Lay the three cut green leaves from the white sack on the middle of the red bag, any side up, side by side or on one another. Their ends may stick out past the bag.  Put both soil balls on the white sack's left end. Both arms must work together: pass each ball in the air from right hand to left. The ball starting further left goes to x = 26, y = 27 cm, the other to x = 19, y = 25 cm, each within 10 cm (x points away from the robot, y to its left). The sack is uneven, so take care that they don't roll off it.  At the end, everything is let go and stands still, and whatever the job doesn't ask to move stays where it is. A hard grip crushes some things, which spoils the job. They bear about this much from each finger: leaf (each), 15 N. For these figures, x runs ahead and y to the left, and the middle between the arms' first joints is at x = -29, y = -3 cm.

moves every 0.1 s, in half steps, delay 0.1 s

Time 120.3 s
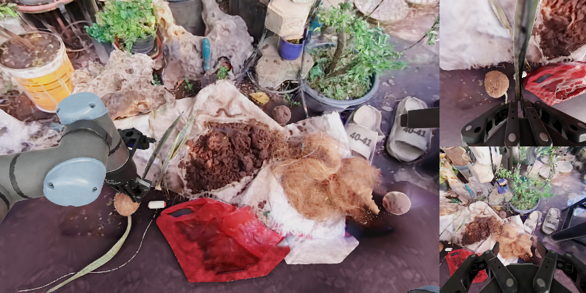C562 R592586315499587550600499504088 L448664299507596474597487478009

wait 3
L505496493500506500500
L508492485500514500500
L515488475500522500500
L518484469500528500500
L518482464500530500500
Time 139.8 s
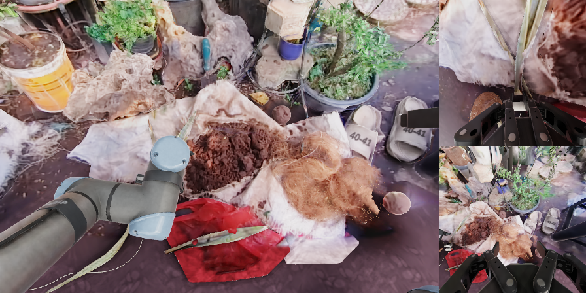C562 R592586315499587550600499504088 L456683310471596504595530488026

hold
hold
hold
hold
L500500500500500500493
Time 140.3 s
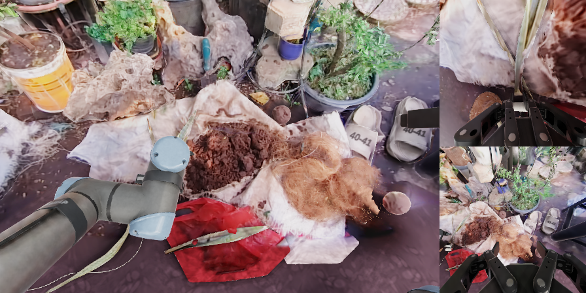C562 R592586315499587550600499504088 L456683310470595503595530488026

L500500500500500500493
L500500500500500500493
hold
hold
hold
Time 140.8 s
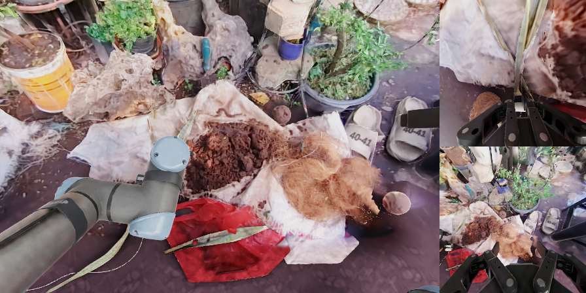C562 R592586315499587550600499504088 L456683310470595503595530488020

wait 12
L500500500500500500506
L500500500500500500506
L500500500500500500506
L500500500500500500506
hold
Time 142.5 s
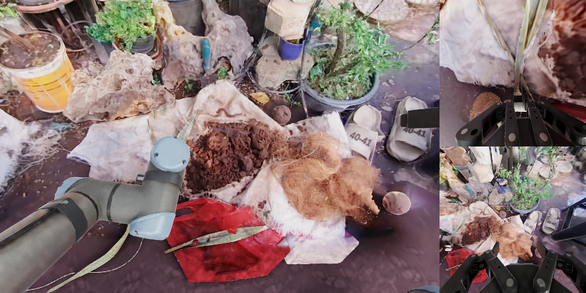C562 R592586315499587550600499504088 L456683310470595503595530488024

hold
hold
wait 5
L500500500500500500493
L500500500500500500493
L500500500500500500493
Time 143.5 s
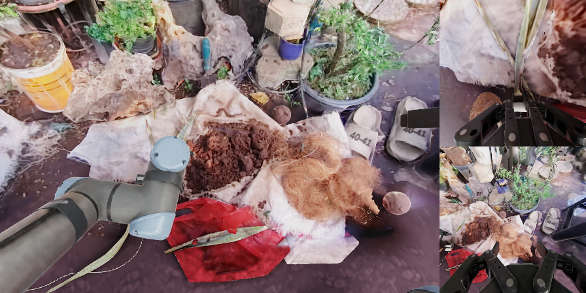C562 R592586315499587550600499504088 L456683310470595503595530488026

hold
hold
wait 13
L498480492
L497462484
L495432462
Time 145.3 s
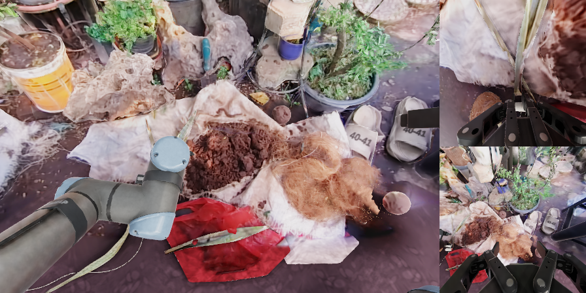C562 R592586315499587550600499504088 L456683310470595503595530487019

L492408444
L492402435
L491402431
L494428447
L496452464
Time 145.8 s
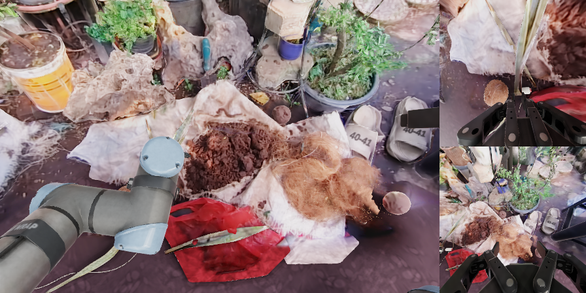C562 R592586315499587550600499504088 L455670303470595503595530488019

L498474479
L499488489
L499494494
hold
hold
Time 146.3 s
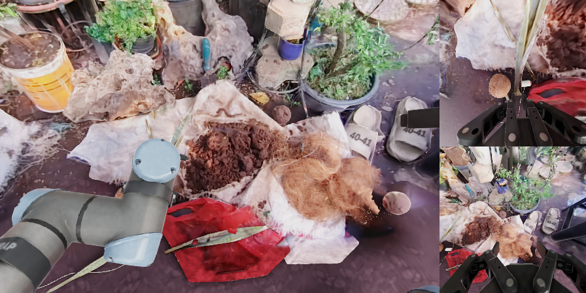C562 R592586315499587550600499504088 L455666299470595503595530488019

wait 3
L503496496500508500500
L505490488500516500500
L508482480500526500500
L512476474500534500500
L513472471500538500500
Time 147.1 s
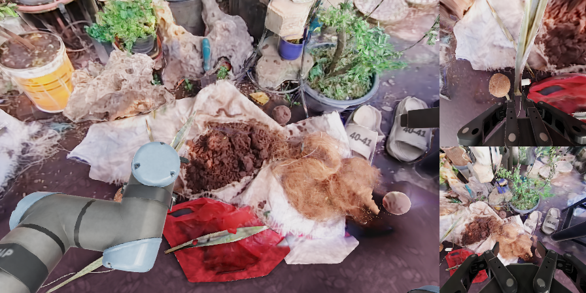C562 R592586315499587550600499504088 L455665298471595505594530482019

L514472469500542500500
L515472466500544500500
L516474463500546500500
L516476461500548500500
L516480461500550500500
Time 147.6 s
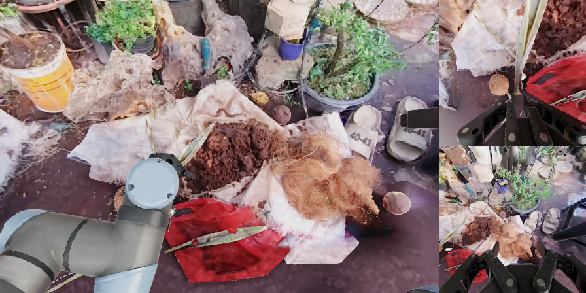C562 R592586315499587550600499504088 L457661293472595511588530463019

L517486458500552500500
L517492458500554500500
L517500458500554500500
L518506460499554498500
L518514460501550497500
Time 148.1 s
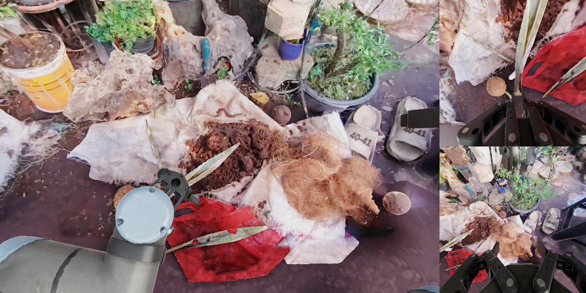C562 R592586315499587550600499504088 L460659287476595518575530440019

L517518463501548497500
L516524463502546499500
L515526466500544500500
L515530466500542500500
L514530469500542500500
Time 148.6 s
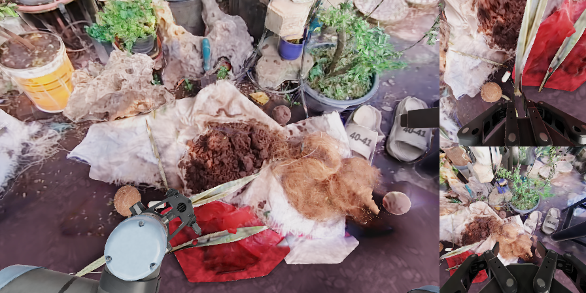C562 R592586315499587550600499504088 L462662281482596523558529424019

L513534471500538500500
L512536474500534500500
L510540480500526500500
L507542483500520500500
L505544488500514500500
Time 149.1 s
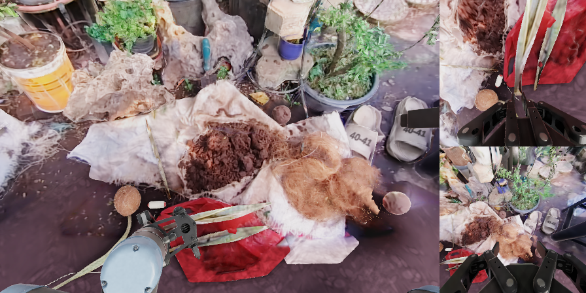C562 R592586315499587550600499504088 L464667277487596526542529414019

L504546494500510500500
L501548497
L499548498
L500546500
L500542500
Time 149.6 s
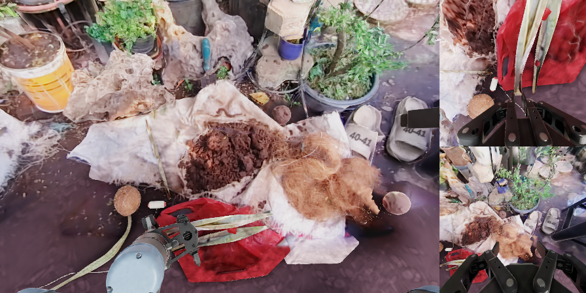C562 R592586315499587550600499504088 L465674276488596527538529412019

L500538500
L500534500
L500524500
L500516500
L500510500500500500510
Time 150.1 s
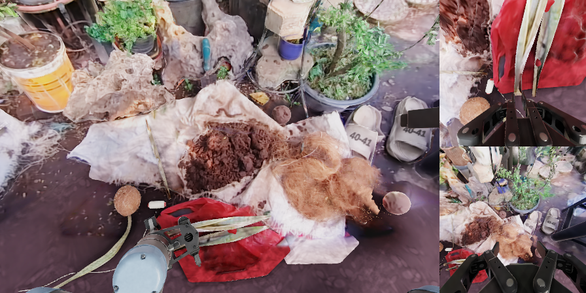C562 R592586315499587550600499504088 L465679276488596527537529412019

L500504500500500500510
L500502500500500500510
L500500500500500500510
hold
hold
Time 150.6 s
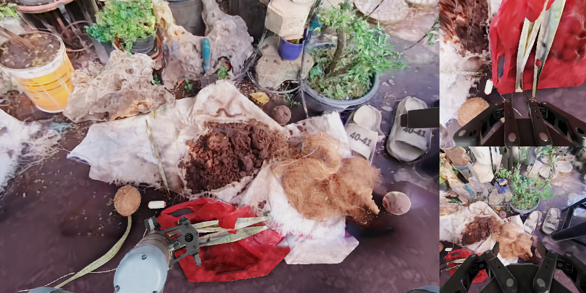C562 R592586315499587550600499504088 L465680276488596527537529412029

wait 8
L500484500
L500468500
L500442500500500500505
L501420502500500500505
L500416500500500500505
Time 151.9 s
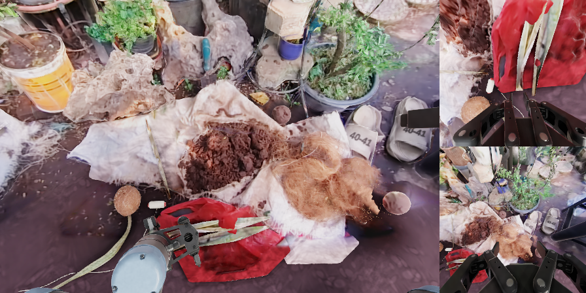C562 R592586315499587550600499504088 L465677276488596527537529412029

L500416500500500500505
L500438500
L500458500
L500476500
L500488500
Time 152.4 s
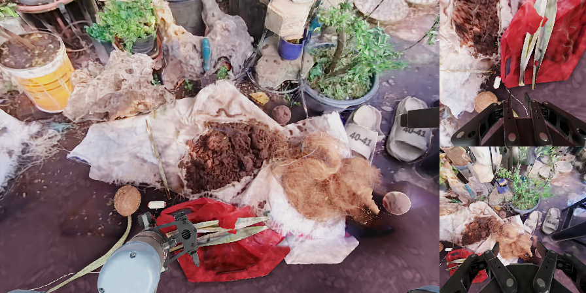C562 R592586315499587550600499504088 L465667276488596527537529412034

L500494500
hold
hold
hold
hold
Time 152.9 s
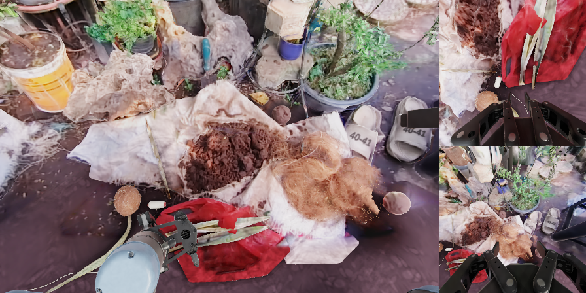C562 R592586315499587550600499504088 L465665276488596527537529412034

hold
L502502504499496498500
L503502510495486494500
L505504520489470487500
L507508532481452480500
L507512546473432473500
L507514559466414468500
L506516571459396462500
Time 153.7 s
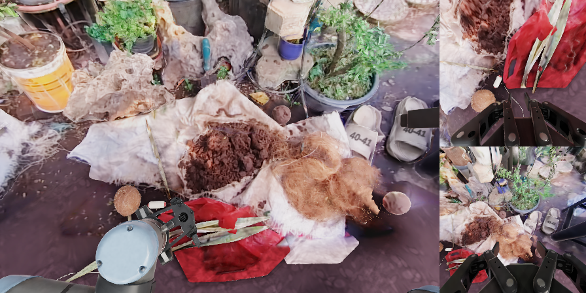C562 R592586315499587550600499504088 L466666279492598518555520419034

L503520583454384460500
L498522592448374461500
L493524599445370465500
L488524602442370468500
L481524603441374471500
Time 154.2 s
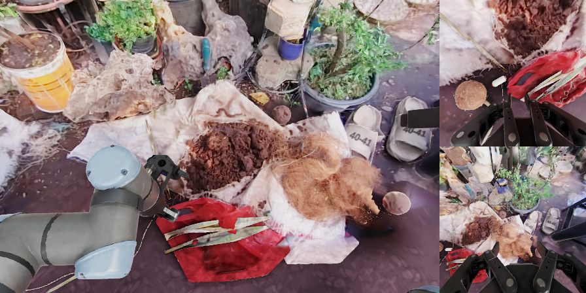C562 R592586315499587550600499504088 L466669292508599494592490463034

L477524598443382474500
L475524590447394479500
L476520574456412484500
L481516556467436487500
L486510536479458493500
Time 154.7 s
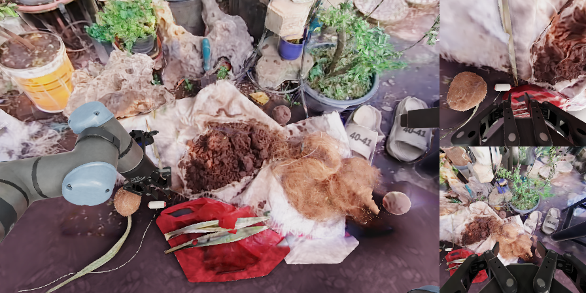C562 R592586315499587550600499504088 L463672306530593478594476525034

L493506521487476495500
L496504511492488497500
L498502505496494497500
hold
hold
